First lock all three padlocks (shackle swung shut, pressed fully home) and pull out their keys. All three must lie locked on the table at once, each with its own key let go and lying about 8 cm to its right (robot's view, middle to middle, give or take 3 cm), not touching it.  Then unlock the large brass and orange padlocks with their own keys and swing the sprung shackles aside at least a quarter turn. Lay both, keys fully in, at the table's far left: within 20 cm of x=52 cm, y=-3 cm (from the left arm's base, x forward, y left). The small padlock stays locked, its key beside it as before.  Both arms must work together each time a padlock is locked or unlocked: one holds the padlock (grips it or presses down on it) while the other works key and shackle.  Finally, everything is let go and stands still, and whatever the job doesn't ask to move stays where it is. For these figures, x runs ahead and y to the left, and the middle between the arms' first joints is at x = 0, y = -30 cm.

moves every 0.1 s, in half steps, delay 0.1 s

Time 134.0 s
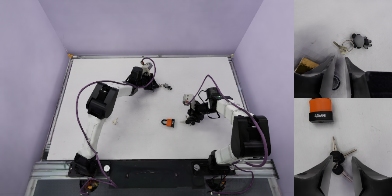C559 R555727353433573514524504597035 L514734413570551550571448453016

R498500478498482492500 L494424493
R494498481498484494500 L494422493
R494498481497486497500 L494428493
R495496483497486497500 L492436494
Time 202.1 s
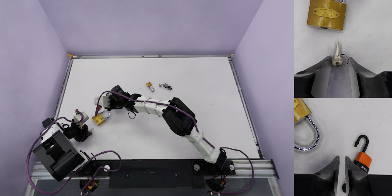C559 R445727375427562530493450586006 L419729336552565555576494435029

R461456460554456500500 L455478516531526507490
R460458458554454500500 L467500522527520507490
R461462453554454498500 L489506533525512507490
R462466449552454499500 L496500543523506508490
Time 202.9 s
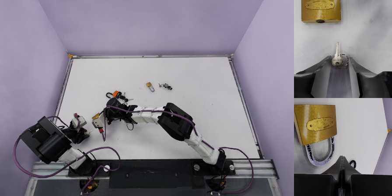C559 R436727364421556524460422548000 L418733335560563549564498423029

R478490461530468497500 L480474544521492502490
R480496460530470495500 L482474539521492502490
R485500463522476496500 L484474536521494502490
R487506464517478495500 L484474536521494502490
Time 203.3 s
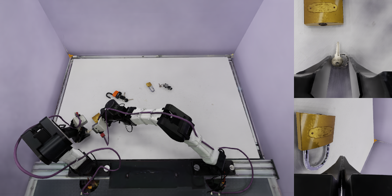C559 R432725362419554522453417531000 L418733337559563550565499424029

R490512466515480495500 L485476534519496501490
R490514467515480495500 L489480526515496500490
R490518466515480495500 L491484519510498499490
R489522462515478493500 L491488513506498500490
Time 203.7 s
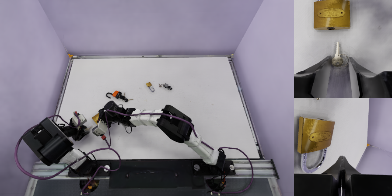C559 R431724360418554520450416521000 L417731340558560555566504425029

R491524463513480494500 L492492509
R495526470508486493500 L495496504
R499528475505490494500
R502530479501492496500
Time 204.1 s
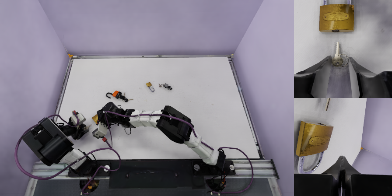C559 R429723357417553519448415513000 L416730341558558557567506426029

R502530479499494496500
R502530479499494496500
R502528480499494496500
R500520485
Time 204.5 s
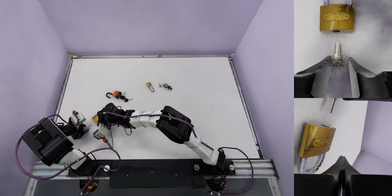C559 R429725356418554518447416511000 L416730341558558557567506426029

R500508494
hold
R501494502
R501496504
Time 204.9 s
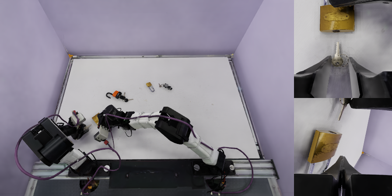C559 R429727354418555516446416510000 L416730341558558557567506426029

R501496502
R501496504
R501496504
R501496504
R501496502
R501496502
R501496502
R501496502
R501496502
R501496502
R501496502
R501496502
R501496502
R501496502
R501496502
R501496502
R501496502
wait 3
R504512499500506500500 L503502503500504500490
R508524498500508500500 L504502507499506502490
R510532499500512500500 L507504510499506502490
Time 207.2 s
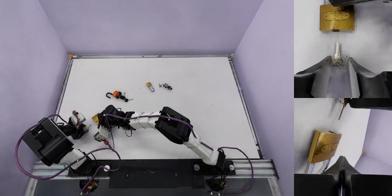C559 R429727354418555516446416510000 L416730341558559557567506426029

R510536497498510501500 L510506512498508501490
R505532496499508502500 L512508511498508501490
R502530493 L510508512498508501490
R503536491 L507508508498506499490
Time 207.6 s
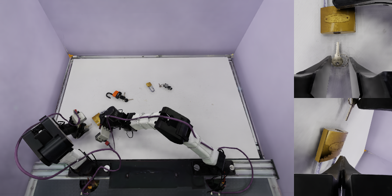C559 R431730355419555518446416511000 L416730343558560555564507424029

R505540490 L506508505498504499490
R505542490 L504508501
R505542490 L504508501
R503540491 L506508500
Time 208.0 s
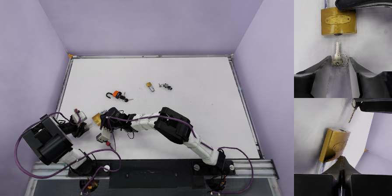C559 R432731355418554519447416511000 L417730344559560554563508423029

R503538491 L506508500
R502536491 L506506498
R502536493 L504504499
R502536491
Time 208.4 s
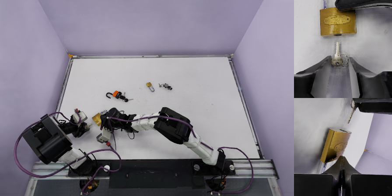C559 R432731355418553519448415511000 L417731344559560554563507423029

R502536491
R503534491
R503524491
R506524492496500495500
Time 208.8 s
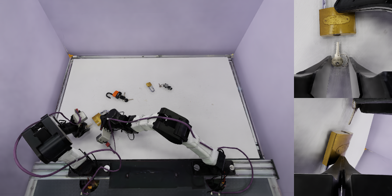C559 R432733355417552521449415511000 L417731344560560553563506422029

R507524494496500493500
R508524493496498493500
R508522493496498493500
R508522493496498493500
R508522493496498493500
R507522494496498493500
R508522493496498493500
R507522494496498493500
R507520494496498493500
R507520494496498493500
R507518494496498495500
R507518494496498495500
R507518494496498495500
R507518494496498495500
R507518494496498495500 L504502505
R507518494496498495500 L505502511500498500490
R507518494496498495500 L509502510
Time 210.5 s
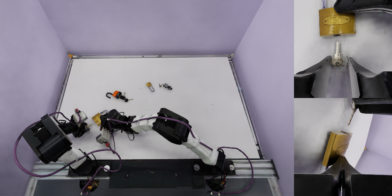C559 R432733355417551521450414511000 L417731344560560553562506422029

R507518494496498495500 L512502507498498499490
R507518494496498495500 L509502502
R507518494496498495500 L508502498
R507518494496498495500 L505500496
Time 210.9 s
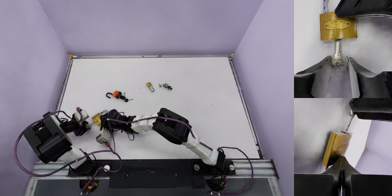C559 R432733355417551521450414511000 L419731346560560552562506422029

R507518494496498495500 L503502497
R507518494496498495500 L503502495
R507518494496498495500 L503500495
R507518494496498495500 L505500494
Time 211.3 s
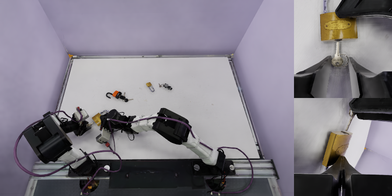C559 R432733355417551521450414511000 L419731346560560552563505422029

R507518494496498495500 L505500494
R507518494496498495500
R507518494496498495500
R507518494496498495500
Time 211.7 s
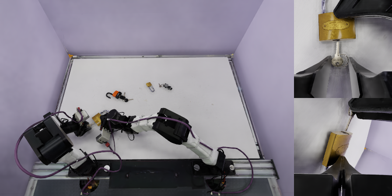C559 R432733355417551521450414511000 L419731345560560553563505422029

R507518494496498495500
R507518494496498495500
R507518494496498495500
R507518494496498495500
R507518494496498495500
R507518494496498495500
R507518494496498495500
R507518494496498495500 L501500502
R507518494496498495500 L499502504
R507518494496498495500 L501502504
R507518494496498495500 L502502506
R507518494496498495500 L504502505
R507518494496498495500 L504500505
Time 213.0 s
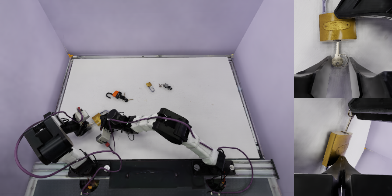C559 R431733355417551521450414511000 L419731345560560553563506422029

R507518494496498495500 L503500503
R507518494496498495500 L504500505502500499490
R507518494496498495500 L504500505
R507518494496498495500 L504500505504500499490
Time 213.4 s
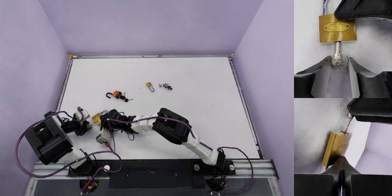C559 R431733355417551521450414511000 L420731346560561553563506422029

R507518494496498495500 L504498507505500496490
R507518494496498495500 L504498507505500496490
R507518494496498495500 L500500500500500500490
R507518494496498495500
R507518494496498495500
R507518494496498495500
R507518494496498495500
R507518494496498495500
R507518494496498495500
R507518494496498495500
R507518494496498495500
R507518494496498495500
R507518494496498495500
R507518494496498495500 L501500502
R507518494496498495500 L501500504
R507518494496498495500 L501500504
R507518494496498495500 L502500506
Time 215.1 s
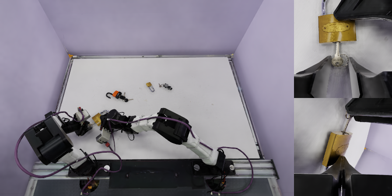C559 R431733355417551521450414511000 L420732346560560553563506422030

R507518494496498495500 L504500507
R507518494496498495500 L506500507
R507518494496498495500 L500500500
R507518494496498495500 L500500500
